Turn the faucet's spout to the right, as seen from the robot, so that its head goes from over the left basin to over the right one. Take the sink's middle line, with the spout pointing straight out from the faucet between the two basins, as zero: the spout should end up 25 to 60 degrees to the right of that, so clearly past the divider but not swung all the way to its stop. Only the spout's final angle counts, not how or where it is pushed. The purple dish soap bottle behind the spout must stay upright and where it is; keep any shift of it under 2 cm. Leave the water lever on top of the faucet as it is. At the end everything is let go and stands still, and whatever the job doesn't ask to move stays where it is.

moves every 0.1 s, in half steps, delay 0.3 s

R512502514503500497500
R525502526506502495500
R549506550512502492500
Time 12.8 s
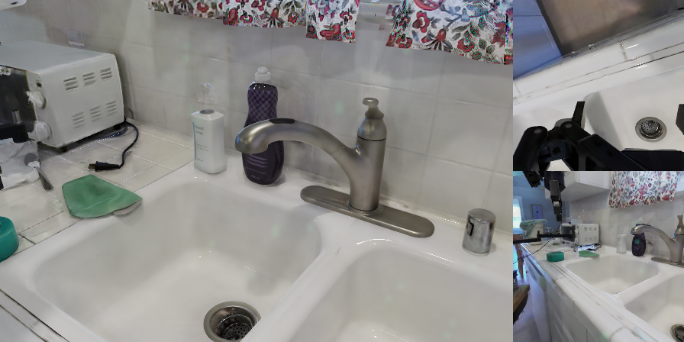C527 R431561354517597481450525583088e340475280

R569508570515504490500
R596508594519508486500
R616508614522508483500
R628510630524510482500
R634512638527510482500
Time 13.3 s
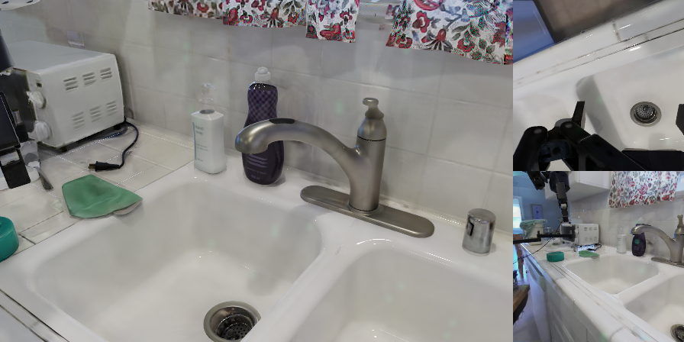C527 R438562363522597490451520585088e345473284

R637514643528510483500
R638514645528508483500
R637514643528508483500
R635514645529508482500
R623512634528508486500
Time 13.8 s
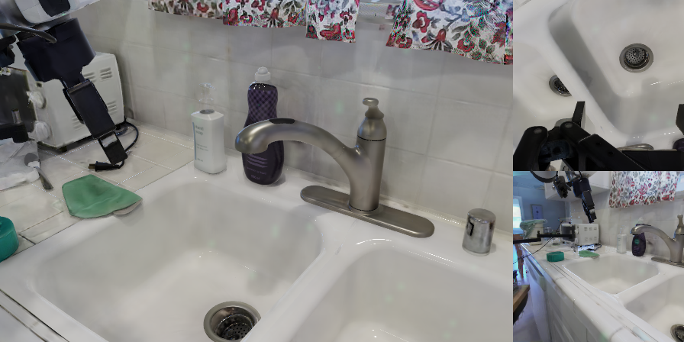C527 R461564386536593506457511590088e362468297

R611510623526508488500
R590506599522506491500
R573502580517506493500
R549498553512504495500
R530494535506502498500
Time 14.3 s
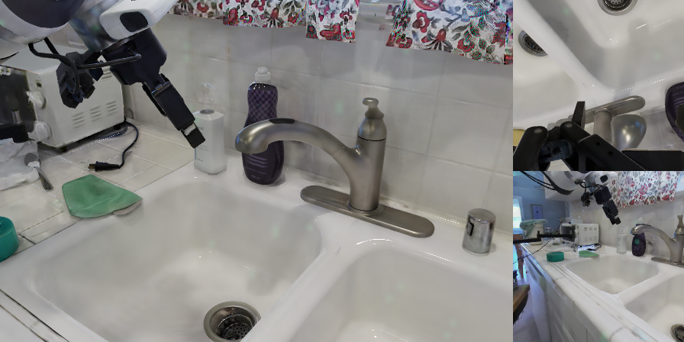C527 R481567407546587519460501592088e383469307

R519492518
R512490511
R509490508
R508492506
R508494503
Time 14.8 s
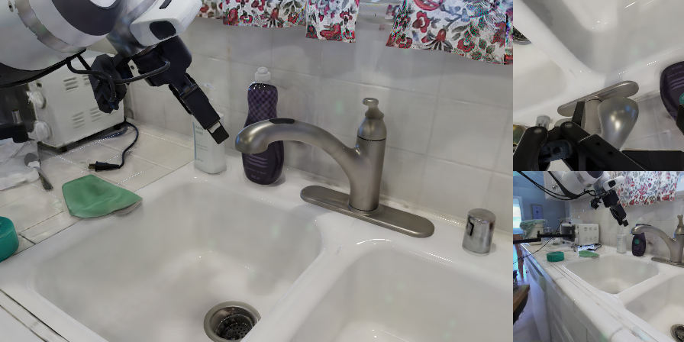C527 R486567413547585523461497592088e392471310

R506498500
R504502499
hold
hold
hold
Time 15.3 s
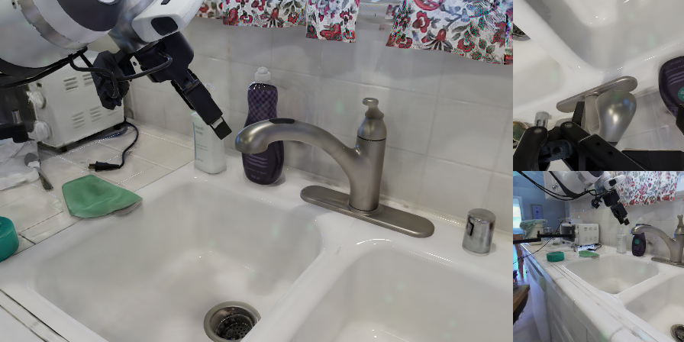C527 R487566414548585523461497592088e393471310

hold
hold
R514506504
R529514509
R550528517500502500500
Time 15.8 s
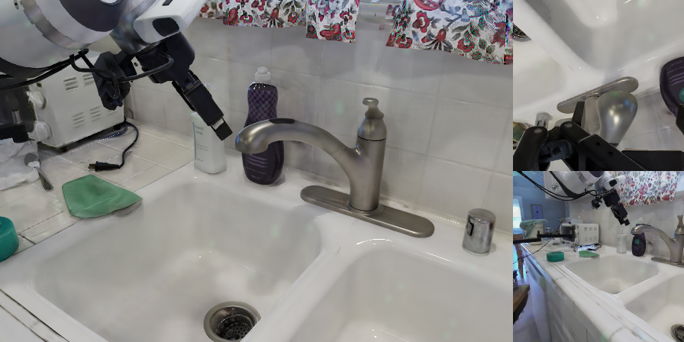C527 R487567414548585523462497592088e394472311

R568542526
R568554528
R560564529
R545560524
R534552521
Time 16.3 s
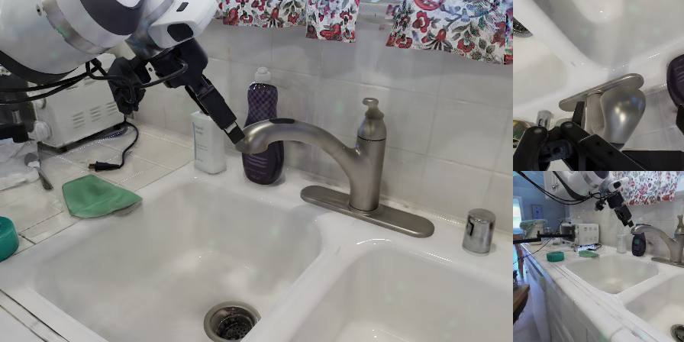C527 R495570416549585521463498593088e400474312

R525532507
R520514493
R517502477502494496500
R516498464499486496500
R521498445496476495500
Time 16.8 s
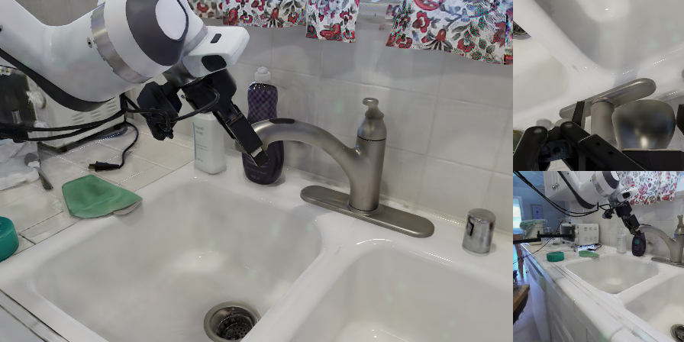C527 R502580416547586520464498593088e410479315

R526498421493470495500
R539496399492464494500
R545494388489460494500
R553492387489458494500
R558492393488458492500
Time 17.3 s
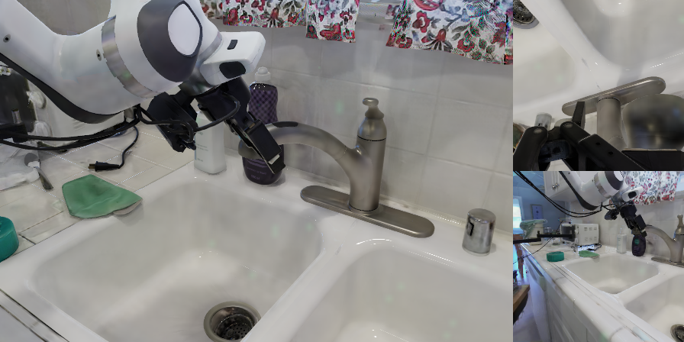C527 R509580408547585524453501588088e411479311

R566492405489456491500
R572494415489456491500
R581498431492454491500
R594500444492454491500
R606502457493454492500
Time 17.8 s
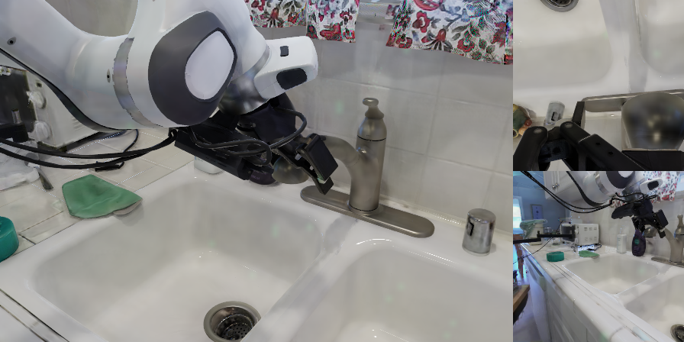C527 R523578388544585528433510574088e415479302

R616504465493454492500
R622504478493454492500
R625506488493454492500
R625506502493454492500
R624508511495454491500
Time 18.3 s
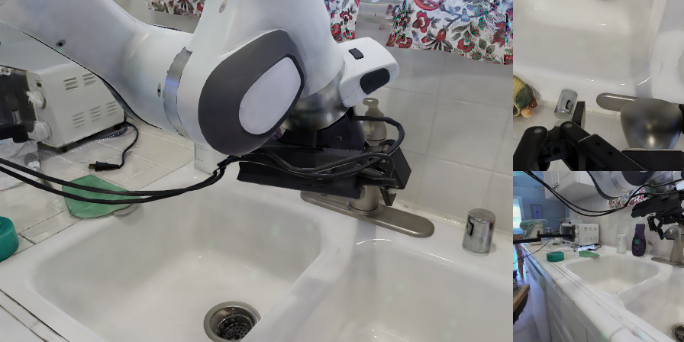C527 R541577377541585533417520553088e425486293

R608508520496460493500
R593508524499466493500
R550500520498478494500
R512490516499484496500
R477462504499490496500
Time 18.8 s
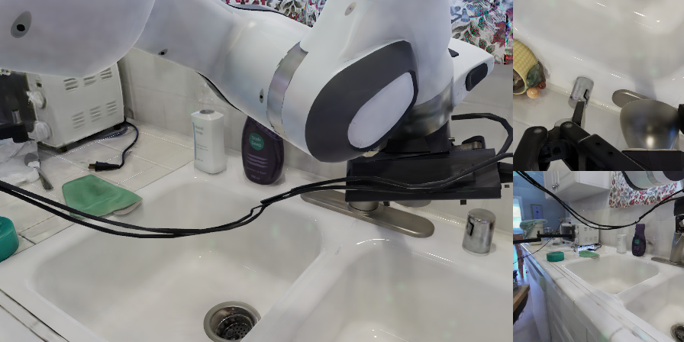C527 R560577375535585538408524531088e438499288

R457436490497492497500
R445416471496494498500
R432410456493494498500
R432426456493494501500
R434446462493494501500
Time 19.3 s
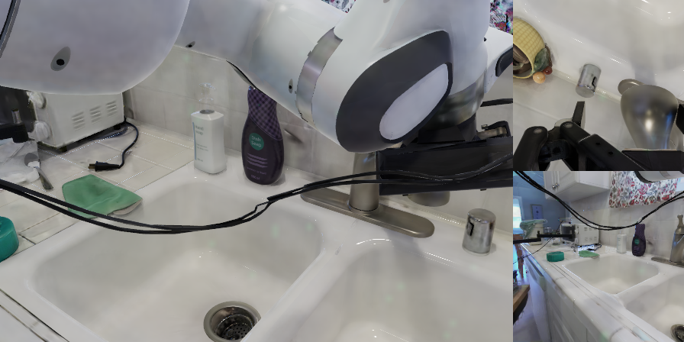C527 R562569376535584542407525528088e439501287

R448478477493494501500
R458500489493496501500
R468512497494496500500
R473514500496496501500
R477510501
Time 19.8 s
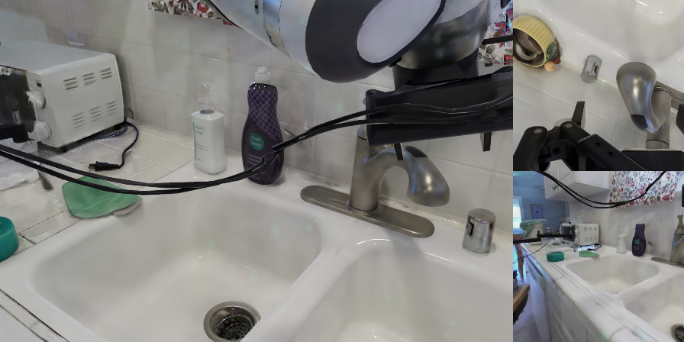C527 R556556369536584541407526527088e431492282

R480508499
R485504498
R490502495
R497500497
hold
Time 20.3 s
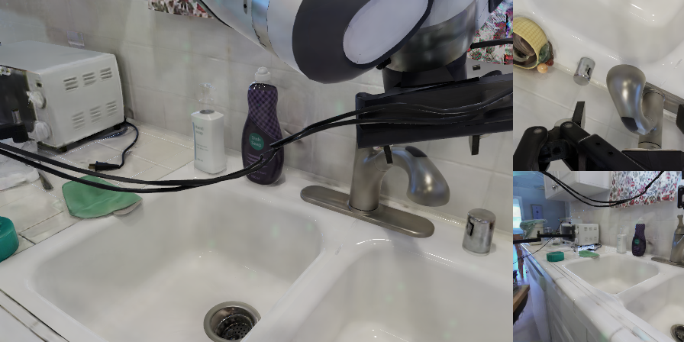C527 R553558370533585541406525525088e430491283

hold
R504502505
R504502505
R504500505
R502500506
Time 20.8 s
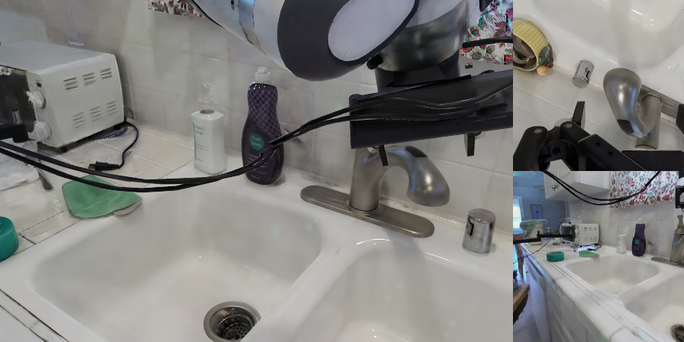C527 R552558369535585539407526525088e428489283

R502500506
R502500506
R502500506
R504500505
R504500505
R504500502
R504500502
R504500502
R504500502
R504500502
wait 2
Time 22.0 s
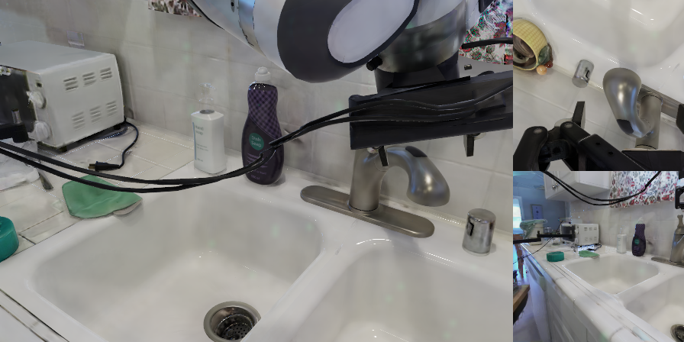C527 R552558369535585540407526525088e428489284

hold
hold
hold
hold
hold
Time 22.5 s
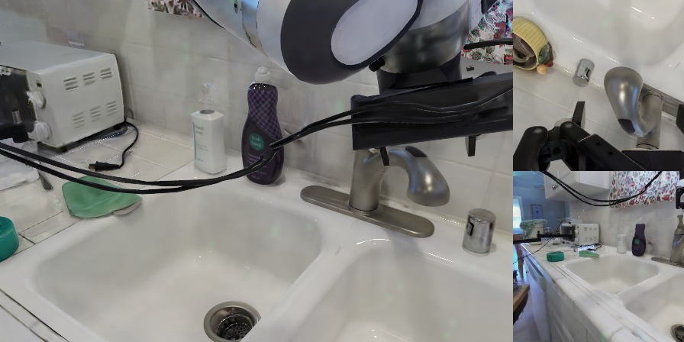C527 R553558369534585540407526525088e429489283

done
